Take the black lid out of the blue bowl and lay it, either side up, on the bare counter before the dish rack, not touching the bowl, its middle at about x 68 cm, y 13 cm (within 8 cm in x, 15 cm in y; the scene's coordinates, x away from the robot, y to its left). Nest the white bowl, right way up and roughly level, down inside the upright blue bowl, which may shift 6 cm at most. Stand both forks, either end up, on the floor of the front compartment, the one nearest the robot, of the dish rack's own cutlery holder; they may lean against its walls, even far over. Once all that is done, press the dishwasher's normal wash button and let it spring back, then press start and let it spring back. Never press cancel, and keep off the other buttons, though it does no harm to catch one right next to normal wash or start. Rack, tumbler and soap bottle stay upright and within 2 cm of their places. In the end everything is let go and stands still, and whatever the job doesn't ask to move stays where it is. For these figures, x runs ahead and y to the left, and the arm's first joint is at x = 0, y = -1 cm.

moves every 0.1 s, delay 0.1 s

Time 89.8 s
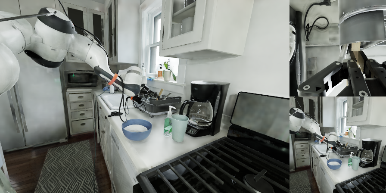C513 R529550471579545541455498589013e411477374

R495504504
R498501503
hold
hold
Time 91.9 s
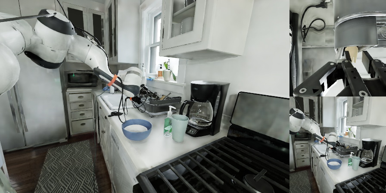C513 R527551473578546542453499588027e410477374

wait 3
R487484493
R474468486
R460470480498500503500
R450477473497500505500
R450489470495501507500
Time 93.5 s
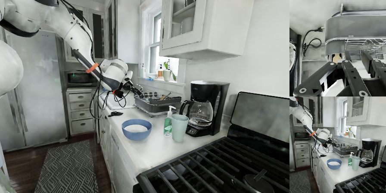C513 R497549464568562540450498587027e401452360

R467512471494504508500
R466514469494504509500
R461517468493504510500
R471515471494504508500
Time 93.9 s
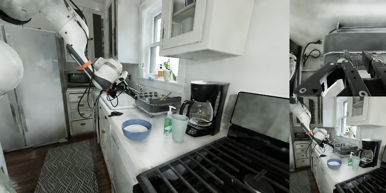C513 R485552461562569538450498586027e403446355

R471515470493504508492
R470517469493505508492
R465520467492505510494
R474517470494504508500
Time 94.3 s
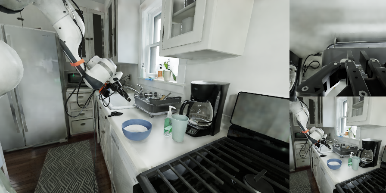C513 R474555457556575535450498586018e404441351

R473518469493504508495
R473519468493504509495
R468522466492505510500
R476519469493505508500
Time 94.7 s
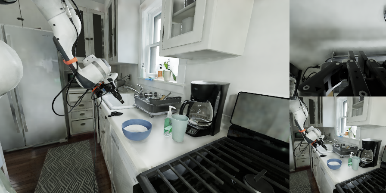C513 R463559453550581531449498586013e405438347

R475519469493505508494
R473520468492505508494
R469523466491505509495
R477520469492505507500
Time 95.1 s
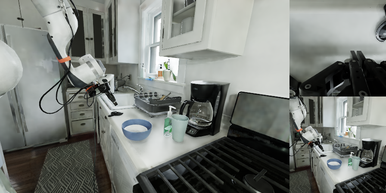C513 R452562450543586528450497586007e406436344

R477524470493504507495
R477529470493505507495
R478531470493505506500
R479539473493505505500
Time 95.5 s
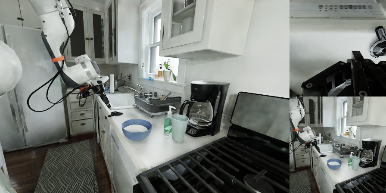C513 R442566446536590524449497586002e406435343

R481545476494505503500
R488544480495505502500
R495552486497506499490
R499557492499506498497
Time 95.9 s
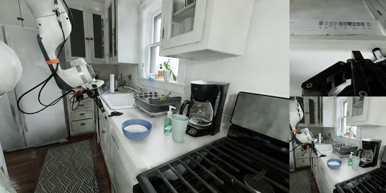C513 R433574443533592521448499586002e404437345

R501558496500506496498
R506561502502506494500
R511561508503505491500
R516561511504505490500
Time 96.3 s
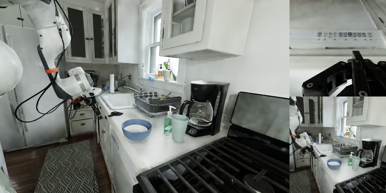C513 R430585442532592520449499586000e400442351

R517549509503504490500
R519549510504504490500
R520549512505504489500
R520552513505504489500
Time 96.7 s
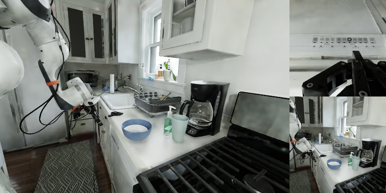C513 R429599445538590522450500587000e391455360

R519543510505504490500
R519545512505503490500
R520546513506503489500
R520547514506503489500
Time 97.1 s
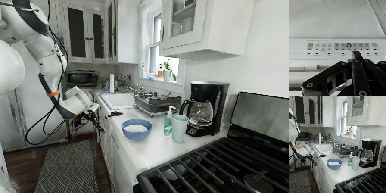C513 R430611447543587524450500587000e383468365

R519541512506503490500
R522535514505503492500
R525528515505503493500
R528522515505503494500
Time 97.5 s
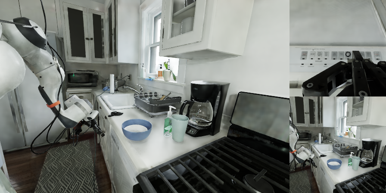C513 R431622450548584526451501587000e378481368

R528518513504503495500
R526517510504503495500
R525515508503503496500
R523514506503503496500
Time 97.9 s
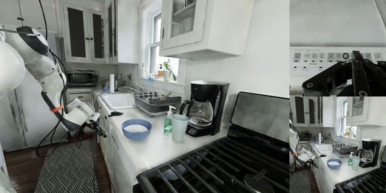C513 R433627453550582527451501587000e378487369

R522512504503503497500
R521512503503503497500
R521512503503503497500
R521511503503503497500
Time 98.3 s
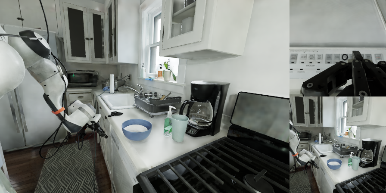C513 R435629455550582528451501587000e379490370

R519510502503503497500
R518508500502503497500
R517506499502503497500
R517505499502503497500
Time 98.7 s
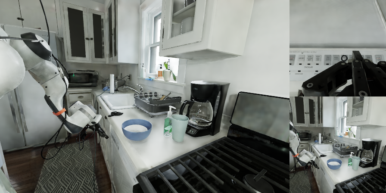C513 R436630456550582528450501587000e380492371

R517505498502503497500
R516505498502503497500
R510504499502502498500
R504502500
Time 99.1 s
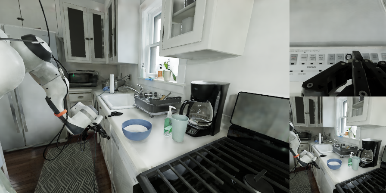C513 R439631455553581527453501588000e380494371

hold
R497497501
R497497500
R498497499
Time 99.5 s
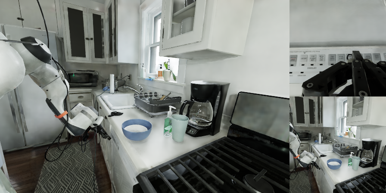C513 R440632456553580528453500588000e379496371

R500499498
R501499497
R502500497
R501500497
R501500497
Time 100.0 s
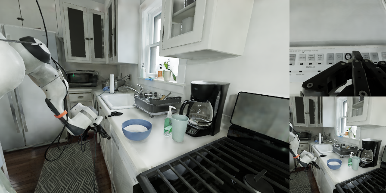C513 R440631456553579529453500588000e378496370

R501500497
hold
hold
hold
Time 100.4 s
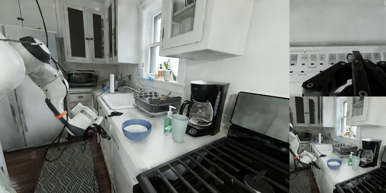C513 R440632456554579528453500588000e379496370

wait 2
R503503501
R507507501
R510511501
R512514502
R510515503
R509514505
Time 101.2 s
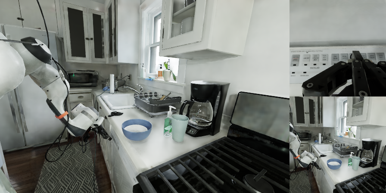C513 R442633455554580528454500589000e379496371

R508512508
R507510511
R508509512
R508508512
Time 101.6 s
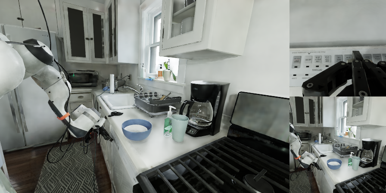C513 R445634455554580528455500589000e381498372

R508508511
R506508510
R503508508
R501509507
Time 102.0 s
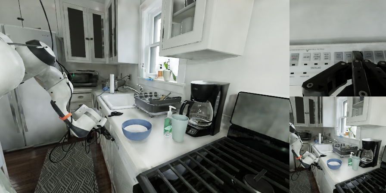C513 R447634456554580528455500589000e382499372

R500508507
R500508507
R500508507
R501508506
R502507504
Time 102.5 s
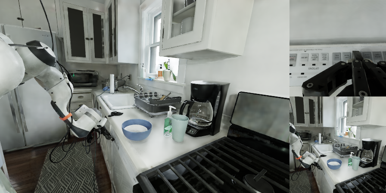C513 R446635457553580528454500589000e383499372

R503505503
R505503502
R506500501
R506498501
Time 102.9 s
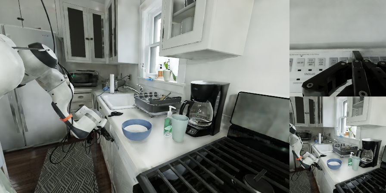C513 R445637457552580529453499588000e383501373

R507497500
R507497500
R507497500
R507497500
R507497500
R507497500
R496496491
R484494481
R481493477
R488492465
R498491455
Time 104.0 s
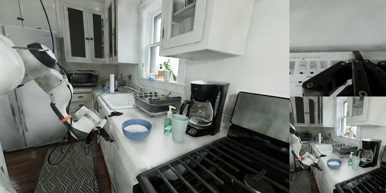C513 R444638455552580528453500588000e382501372

R507489454
R514488451
R515487452
R513487455
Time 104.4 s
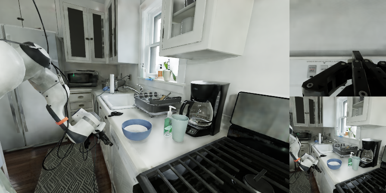C513 R447638445552581528452501588000e378501370

R507487464
R506487472
R505487478502500499500
R506487482
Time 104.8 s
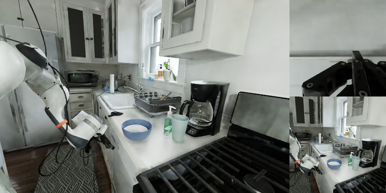C513 R452639437552581528452501588000e376503369

R506488483
R504488485501500499500
R502489486
R501489487501499500500
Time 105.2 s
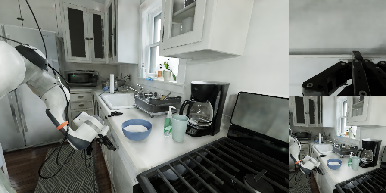C513 R456639434552580528451501587000e376504369

R501489488
R502489487
R500489489
R498489491
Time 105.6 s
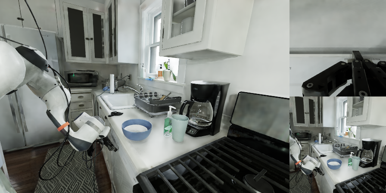C513 R458639432552580529451501587000e376505369

R496488493
R495488493
R495488494
R495489493
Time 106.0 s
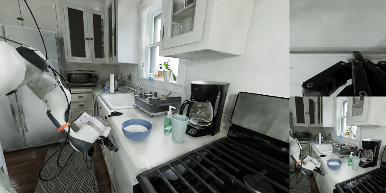C513 R458638432552580529450500587000e376506369

R495490494
R495493495
R496495497
R499498499
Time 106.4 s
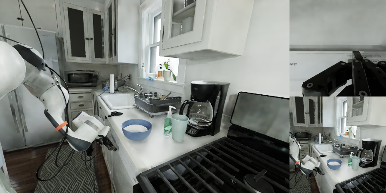C513 R457636430552580530450500587000e374505368

hold
R502501501
R502502501
R502502501
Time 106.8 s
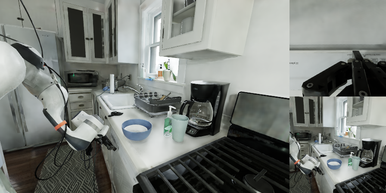C513 R457635430552580530451500587000e373504368

R502502501
R502502501
R502502501
R501502501
R500502501
R499502502
R501502503
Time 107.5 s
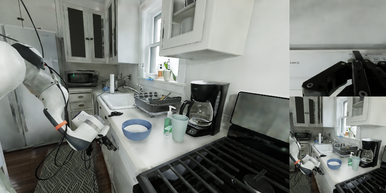C513 R457635430552580529451500587000e373504368

R503502504
R505503504
R507503503
R507503503
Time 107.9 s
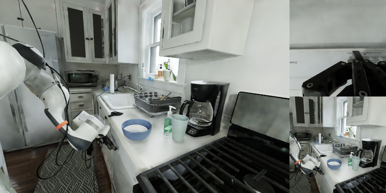C513 R458635431552580530451499587000e374504369

R507504503
R507504503
R507504503
R505504502
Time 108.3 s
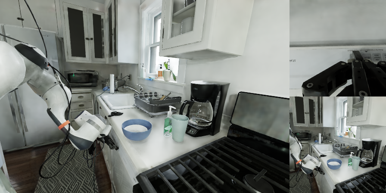C513 R460635432552580530452499588000e376504369

R505504502
R505504502
R505504502
R505504502
R505504502
R505503502
R506502502
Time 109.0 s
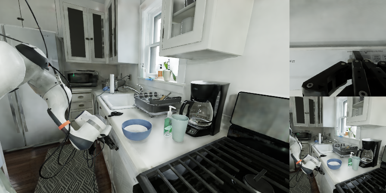C513 R460636432552580530451499587000e376504370

R506501502
R506500502
R506500502
R506500502
R506500502
R494496495
R481491488
R470488481
R456474473500500499514
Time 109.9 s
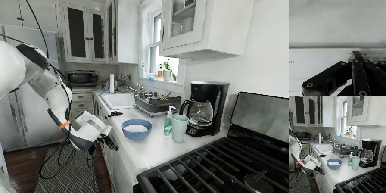C513 R459636432551581529450500587000e376503369

R445461465501501499510
R442450462501502499540
R457456466501503499540
R462453465501503499540
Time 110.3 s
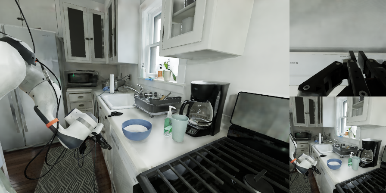C513 R446630428551580530448501585017e366498364

R475462470501504500540
R482469474501503500540
R488477479501503500540
R492483483501503500538
